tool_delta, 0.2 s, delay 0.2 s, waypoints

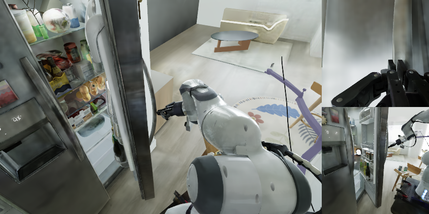R -13 638 688, -77 52 37, -44 -1 -90, 10. Camera 1762, -1 66 75, 100 1 0

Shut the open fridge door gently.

R478555531501500500501
